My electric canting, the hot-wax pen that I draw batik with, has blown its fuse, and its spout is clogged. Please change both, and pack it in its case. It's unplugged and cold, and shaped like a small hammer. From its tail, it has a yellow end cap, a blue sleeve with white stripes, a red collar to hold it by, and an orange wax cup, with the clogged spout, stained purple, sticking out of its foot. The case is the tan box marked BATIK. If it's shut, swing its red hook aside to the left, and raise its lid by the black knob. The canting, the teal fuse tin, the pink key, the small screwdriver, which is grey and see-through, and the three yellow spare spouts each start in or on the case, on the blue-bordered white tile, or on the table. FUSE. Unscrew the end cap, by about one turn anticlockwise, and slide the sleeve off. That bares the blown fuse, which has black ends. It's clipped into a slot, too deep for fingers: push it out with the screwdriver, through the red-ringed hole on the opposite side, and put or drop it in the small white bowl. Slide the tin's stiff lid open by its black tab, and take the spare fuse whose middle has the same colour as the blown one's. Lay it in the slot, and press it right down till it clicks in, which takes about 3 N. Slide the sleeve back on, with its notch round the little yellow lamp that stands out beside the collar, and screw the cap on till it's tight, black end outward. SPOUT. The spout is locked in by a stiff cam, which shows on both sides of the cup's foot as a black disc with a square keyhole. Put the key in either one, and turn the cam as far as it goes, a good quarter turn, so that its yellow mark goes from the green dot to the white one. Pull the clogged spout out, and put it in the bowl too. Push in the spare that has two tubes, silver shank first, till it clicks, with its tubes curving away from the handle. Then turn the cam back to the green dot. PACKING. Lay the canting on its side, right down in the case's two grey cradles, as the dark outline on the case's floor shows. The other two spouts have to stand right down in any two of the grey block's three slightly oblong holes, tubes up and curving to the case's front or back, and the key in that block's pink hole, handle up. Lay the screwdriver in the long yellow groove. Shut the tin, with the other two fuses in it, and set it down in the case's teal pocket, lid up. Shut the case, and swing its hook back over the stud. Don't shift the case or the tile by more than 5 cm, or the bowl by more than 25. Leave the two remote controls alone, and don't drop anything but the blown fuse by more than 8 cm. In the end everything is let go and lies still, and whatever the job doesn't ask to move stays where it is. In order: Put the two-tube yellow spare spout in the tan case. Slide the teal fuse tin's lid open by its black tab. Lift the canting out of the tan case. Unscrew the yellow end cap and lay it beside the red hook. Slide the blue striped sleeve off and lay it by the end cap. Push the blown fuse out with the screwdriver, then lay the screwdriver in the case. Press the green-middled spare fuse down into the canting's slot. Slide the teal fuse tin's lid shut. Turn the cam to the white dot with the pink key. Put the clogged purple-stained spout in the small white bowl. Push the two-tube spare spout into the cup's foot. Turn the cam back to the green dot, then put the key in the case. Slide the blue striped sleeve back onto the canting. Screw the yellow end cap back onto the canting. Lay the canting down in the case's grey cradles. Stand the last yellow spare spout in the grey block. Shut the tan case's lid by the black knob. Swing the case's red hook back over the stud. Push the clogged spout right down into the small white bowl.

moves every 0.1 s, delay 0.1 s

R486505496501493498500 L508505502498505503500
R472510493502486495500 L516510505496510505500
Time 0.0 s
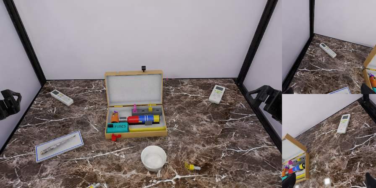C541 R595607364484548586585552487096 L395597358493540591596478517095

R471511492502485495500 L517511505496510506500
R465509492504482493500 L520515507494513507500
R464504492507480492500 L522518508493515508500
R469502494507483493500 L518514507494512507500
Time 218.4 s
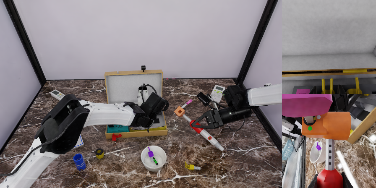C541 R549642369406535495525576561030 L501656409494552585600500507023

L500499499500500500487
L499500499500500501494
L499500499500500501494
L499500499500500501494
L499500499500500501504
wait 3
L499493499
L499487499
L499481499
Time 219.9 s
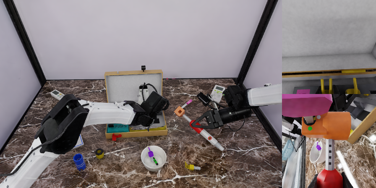C541 R549642369406535495525576561030 L501654409494553584600502506016

R472501510499506500490 L500453491508496489500
R461501517500509499490 L496445486511493483500
R453494524503511500490 L492442483514490478500
R453488532506513501490 L491442478516489475500
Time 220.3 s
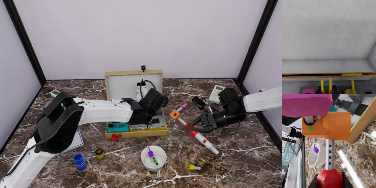C541 R541647369407537497530580553030 L499647407494550587599495510016

R455487537507516501490 L494443477518488472500
R455486538507516502490 L493446477518488471500
R454489537506517502490 L493448477518487470500
R457493534504516502490 L491451477518487471500
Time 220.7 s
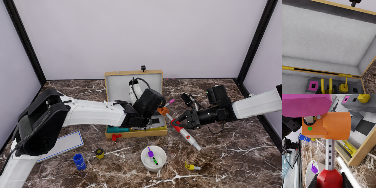C541 R529646376408538508537579550030 L497636399496539592595474516016

R462496533504515501490 L492454479516488473500
R467492532505514502490 L492459481514490476500
R475485530508511503490 L494467487511492482500
R477483527509509503490 L496478492508494486500
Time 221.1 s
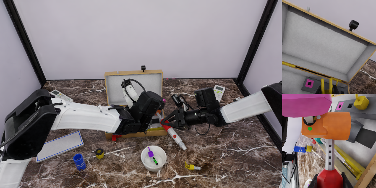C541 R521649380410541516544580541030 L496629394494529596587455519016

R479484525509507503490 L499486496507495489500
R478485523509506503490 L500492496505496490500
R478486520509505503490 L501495496504497492490
R480486518509505503490 L502500496503498493490
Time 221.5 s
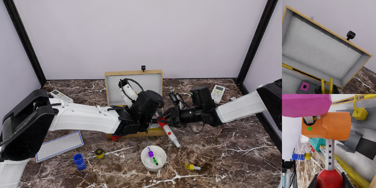C541 R518649383412542521547579539030 L496626394493525597583448520016

R480485518509505503490 L503502496503498494504
R480484519509505503490 L504505496502498495500
R480483519509504504490 L504508496502498496500
R483483518509503504490 L504509496501499497490
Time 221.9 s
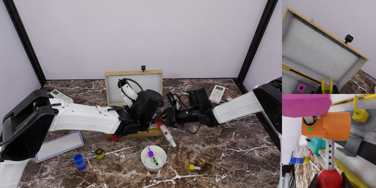C541 R515650384413543523549579537030 L496625395492523597581444520016

R486484516510503504490 L503508496
R487484514510502504490 L503506496501499498504
R487483513510502504490 L502505496
R487484512509501504490 L502506496
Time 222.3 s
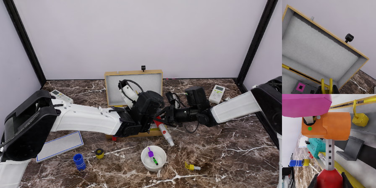C541 R514650385413543524549579536030 L497625395492522597580444520016

R488484512509501504490 L502506496500500499490
R489484511509501503490 L501505497
R493486509508501503490 L499505499499500500504
R496490506505501502490 L498503500
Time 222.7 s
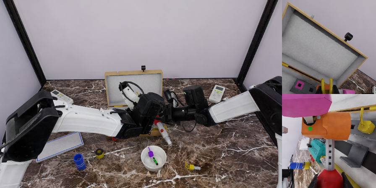C541 R512647387412540527548578540030 L497626394492522597579442519016

R499494504503500501490 L499503500
R500497502 L499502500500500501490
L499502500
L499501500500500501504
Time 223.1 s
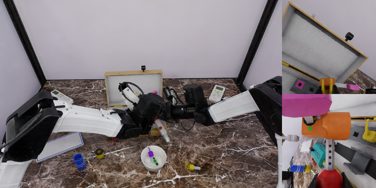C541 R511646388412538529547577542030 L497627393492522597579442520016

R501502499
R501502499
R501502499 L500499501500500500490
R501502499
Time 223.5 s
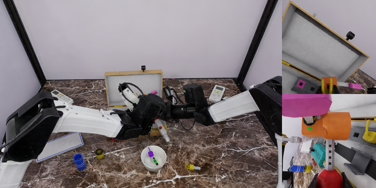C541 R511646388412538529547577542030 L497627393492522597579442520016

R501502499 L500499501500500500504
R501502499
R501502499
R501502499 L500499501500500500490
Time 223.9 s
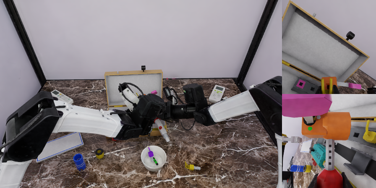C541 R511646388412538529547577543030 L497627393492522597579442520016

R501502499
L500499501500500500504
hold
hold
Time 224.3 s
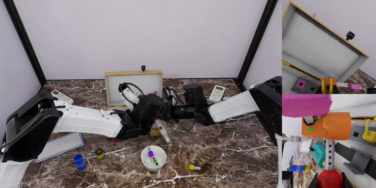C541 R511646388412538528547577543030 L497627393492522597579442520016

L501499500500500500490
hold
L501499500500500500504
L499499504
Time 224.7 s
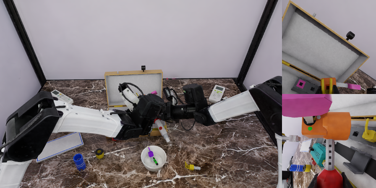C541 R511646388412539528548577542030 L497627393492522597579442520016

L497498507
L497499508499500499490
L498498509
L497498511498501499504
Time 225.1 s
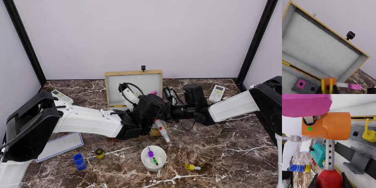C541 R511646388412538528547577542030 L497627394492522597579442520016

L498499511498502499500
L499501510497502499500
L501502507498502499490
L503502506498502499490
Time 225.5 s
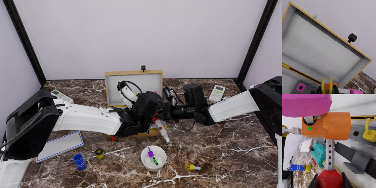C541 R511646388412538528547577542030 L496627396492523597579442521016

L503502505498502499504
L502501504
L501500504
L501499504499501499490
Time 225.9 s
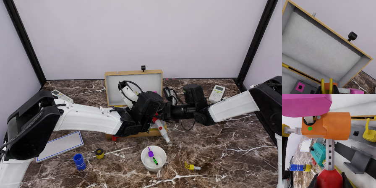C541 R511646388412538528547577543030 L497628396493524597579443520016

L501499504
L500499503499501499504
L500500502
hold
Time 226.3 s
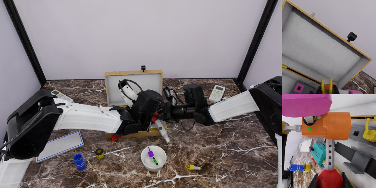C541 R511646388412538528547577543030 L497628397493525597579443520016

L500500500500500499490
hold
L500499500501500499504
hold
